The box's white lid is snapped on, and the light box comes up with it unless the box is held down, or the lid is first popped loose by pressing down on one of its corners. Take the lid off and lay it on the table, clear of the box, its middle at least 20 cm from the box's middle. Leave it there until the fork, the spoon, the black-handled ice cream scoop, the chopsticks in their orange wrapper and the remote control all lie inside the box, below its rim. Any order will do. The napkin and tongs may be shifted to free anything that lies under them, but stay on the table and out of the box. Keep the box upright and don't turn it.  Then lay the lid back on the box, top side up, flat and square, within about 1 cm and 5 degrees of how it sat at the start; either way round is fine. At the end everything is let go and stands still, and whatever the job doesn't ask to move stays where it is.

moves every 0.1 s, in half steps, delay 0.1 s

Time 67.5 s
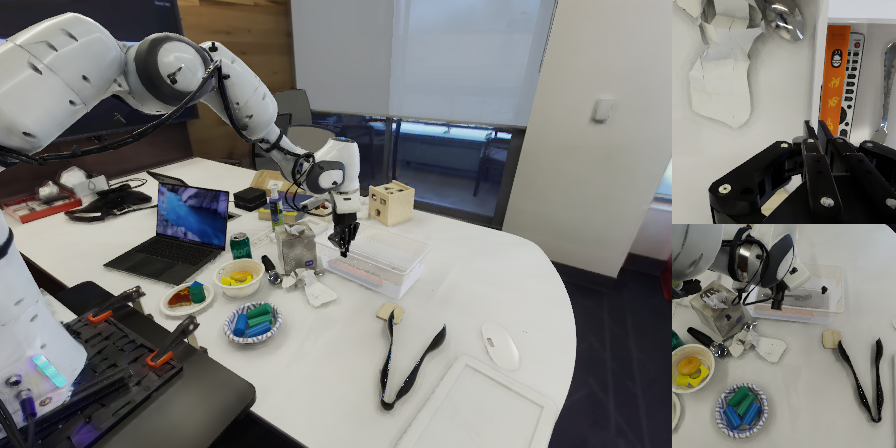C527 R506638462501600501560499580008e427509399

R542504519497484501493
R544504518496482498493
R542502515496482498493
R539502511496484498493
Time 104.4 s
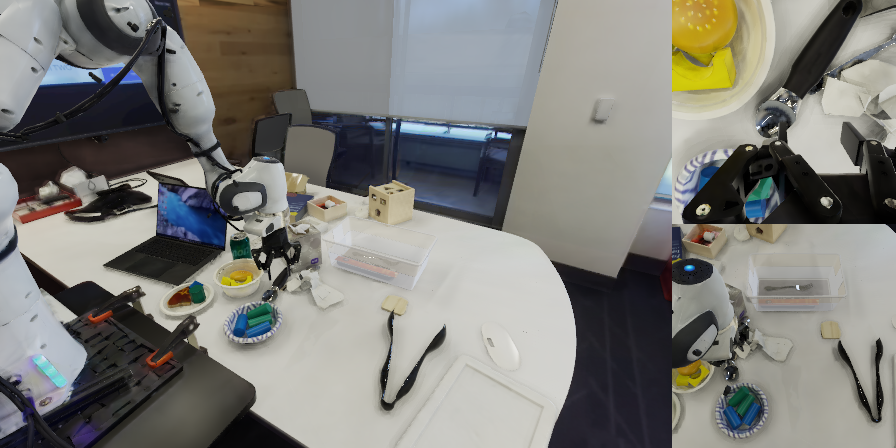C527 R457646445500600499595501532053e405489402

R502498496501506498500
R502498496
R502498496
hold
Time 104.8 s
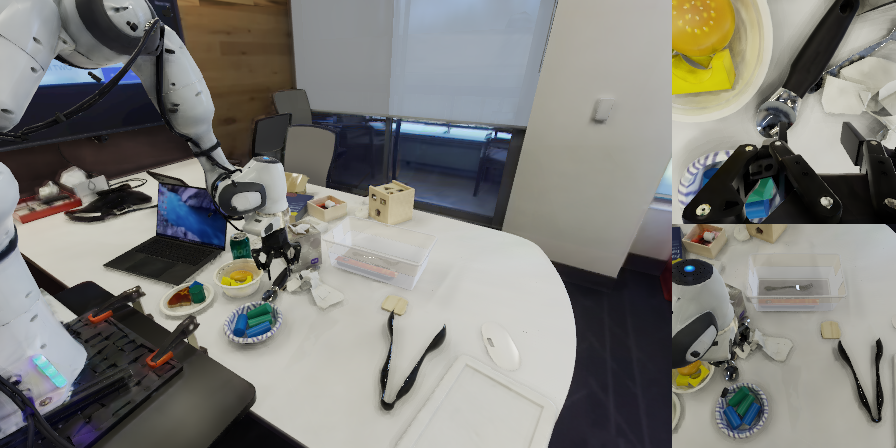C527 R457646445500600499596500529053e404489402

hold
hold
hold
hold
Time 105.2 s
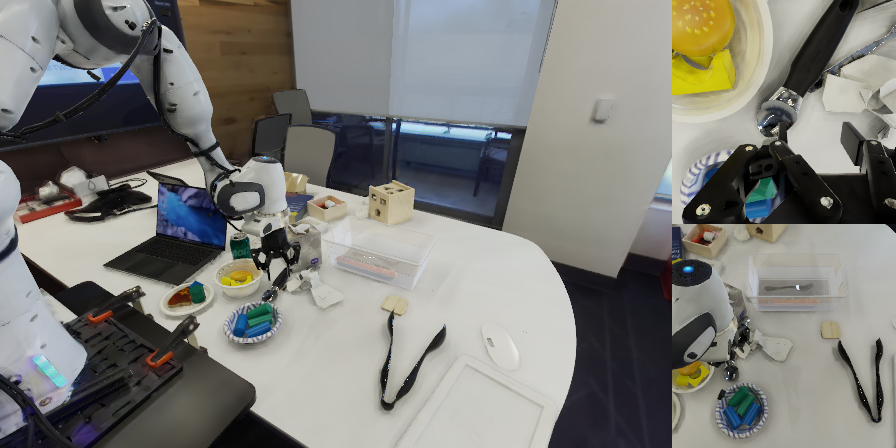C527 R457646444500600499596500528053e403489402

hold
hold
hold
R501500512504510502500
R502502525506520505500
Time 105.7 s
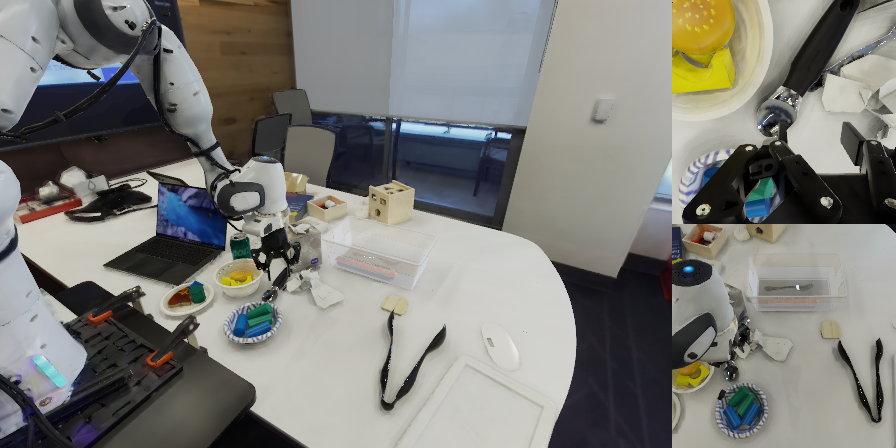C527 R457646444500600499596500528053e404489402

R501504545510536511500
R500506562513548515500
R501510573516556518493
R501514578517560521493
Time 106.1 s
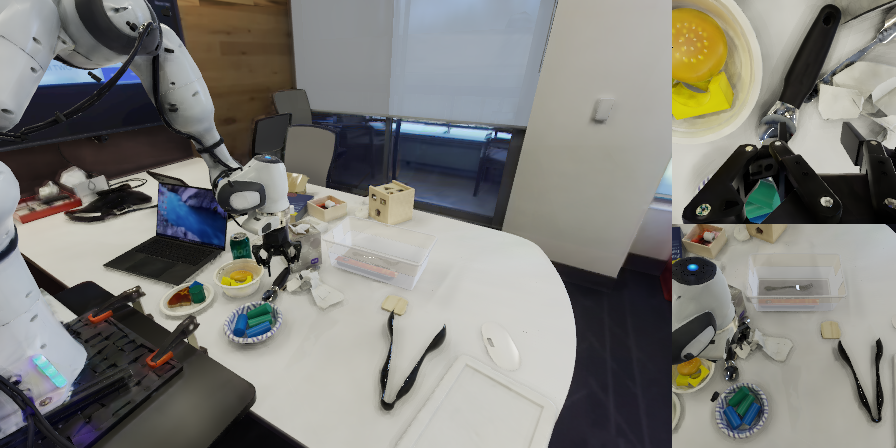C527 R457645449497600505599502514052e404489402

R503518579516562523494
R504518577516564523500
R505518566512554521500
R503516556509542518500
